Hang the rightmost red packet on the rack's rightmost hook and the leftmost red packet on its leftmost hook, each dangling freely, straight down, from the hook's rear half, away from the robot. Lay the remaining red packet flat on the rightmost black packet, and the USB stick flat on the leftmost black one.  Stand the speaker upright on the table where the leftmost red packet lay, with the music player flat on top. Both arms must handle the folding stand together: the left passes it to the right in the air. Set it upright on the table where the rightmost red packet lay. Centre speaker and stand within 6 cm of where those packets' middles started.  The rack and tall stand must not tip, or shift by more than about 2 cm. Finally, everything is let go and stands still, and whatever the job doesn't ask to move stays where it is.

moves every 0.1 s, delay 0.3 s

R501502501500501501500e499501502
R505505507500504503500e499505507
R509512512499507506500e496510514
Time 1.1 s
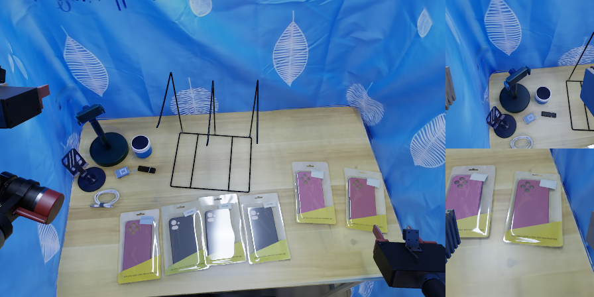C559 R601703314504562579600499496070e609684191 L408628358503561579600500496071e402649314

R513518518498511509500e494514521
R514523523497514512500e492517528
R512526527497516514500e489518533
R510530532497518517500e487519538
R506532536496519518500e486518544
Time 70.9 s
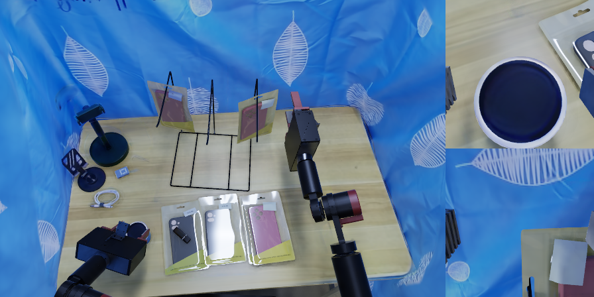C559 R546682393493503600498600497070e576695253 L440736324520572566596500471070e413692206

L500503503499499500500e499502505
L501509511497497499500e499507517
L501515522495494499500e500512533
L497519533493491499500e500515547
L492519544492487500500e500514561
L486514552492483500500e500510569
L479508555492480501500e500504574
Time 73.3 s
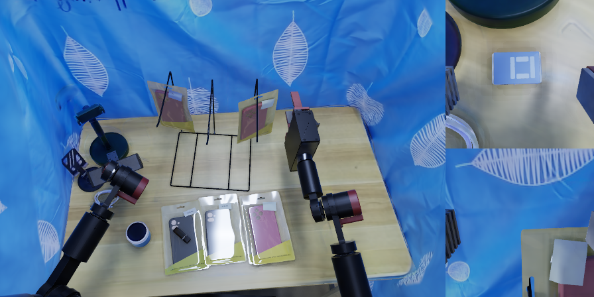C559 R546682393493503600498600497070e576695253 L420742373478586545590500543065e415691273

L498513503500498500500
L499509503
L498509504
L497511505
L497512505
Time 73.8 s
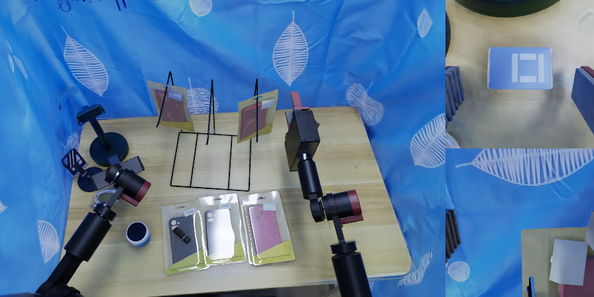C559 R546682393493503600498600497070e576695253 L419749374477587544589501546060e415691274

L498510505
L499504503500500499495
L500501501500500499495
L500500500500500500491
L500500500500500500491
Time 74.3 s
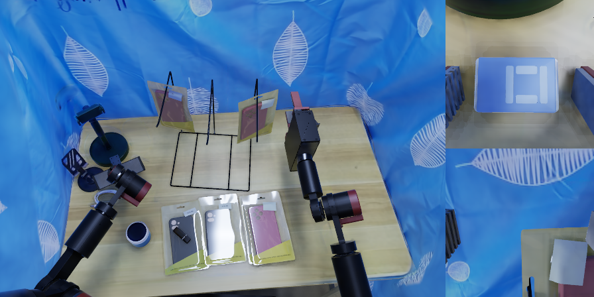C559 R546682393493503600498600497070e576695253 L418754377477587544589500546059e415690276

L500500500500500500491
L500500500500500500491
L500500500500500500491
L500500500500500500491
L500500500500500500491
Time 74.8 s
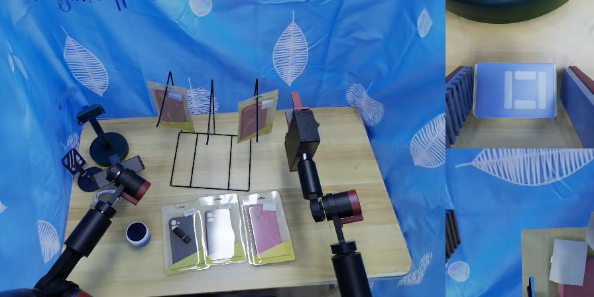C559 R546682393493503600498600497070e576695253 L418753377477587544589500546044e414690276

L500500500500500500495
L500500500500500500495
L500494500500500500495
L501488500500500500506
L501486500
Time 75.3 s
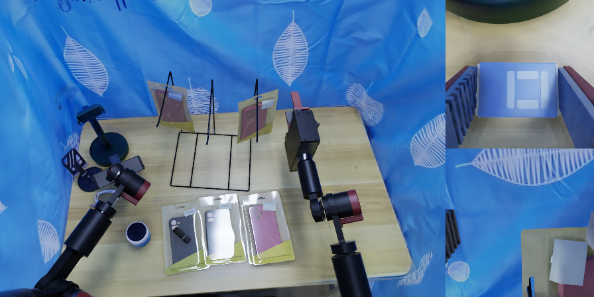C559 R546682393493503600498600497070e576695253 L418753377477587544589500546042e414690276

L501486500
L501486500
L501487500
L501487500
L501490500
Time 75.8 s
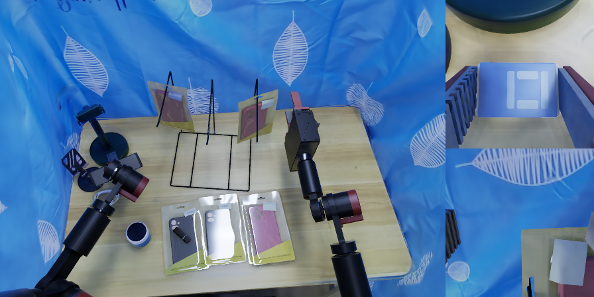C559 R546682393493503600498600497070e576695253 L417748376477587544588500547042e415690276

L501495500
hold
hold
hold
L502499497500502501500e499502496
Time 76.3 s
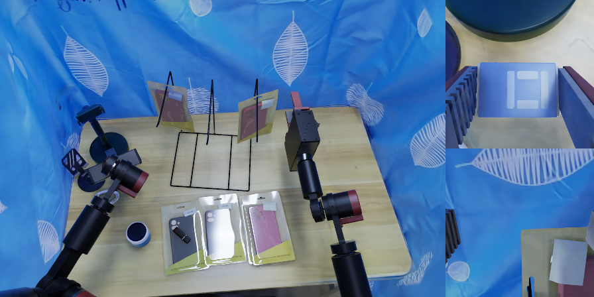C559 R546682393493503600498600497070e576695253 L418743376477587544588500547042e415690276

L507498488500505503500e499506488
L514497476501507504500e500512476
L521496462501510505500e501515465
L526493452500511504500e501516458
L529491443500511502500e501515452
L529489438499511500500e501512449
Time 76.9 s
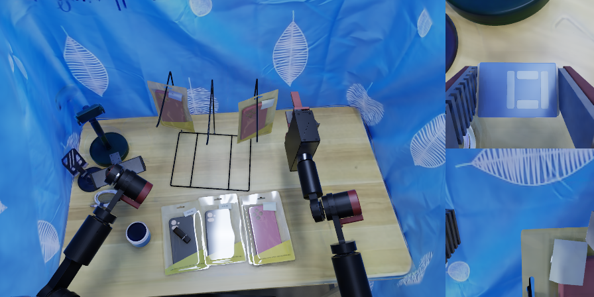C559 R546682393493503600498600497070e576695253 L423741370478585548592503539042e415692270

L527486437499510498500e501508450
L520487439498508497500e501505451
L515488446498506496500e502502457
L510491458498503496500e501500467
L505495474498502497500e501499481
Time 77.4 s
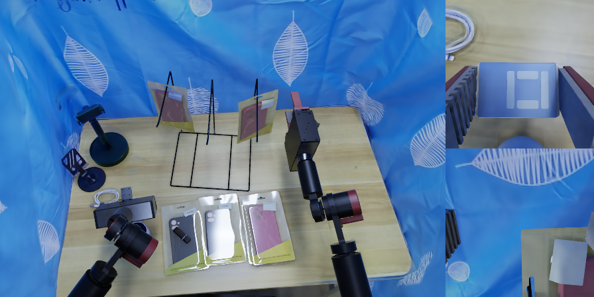C559 R546682393493503600498600497070e576695253 L437734339487585551598504519042e415698246

L502499490e500500493
hold
hold
hold
hold
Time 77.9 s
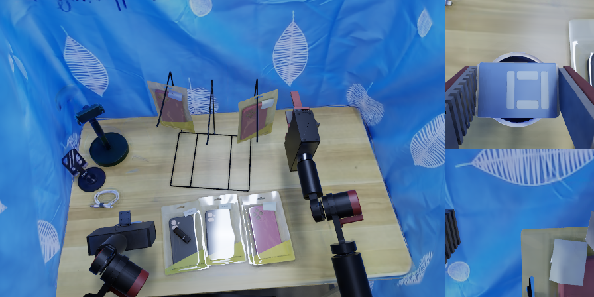C559 R546682393493503600498600497070e576695253 L440731324493587549599500514042e415699233

L499506500
L499512500
L499514500
L500514500
L500511500
L500507500
L500506500
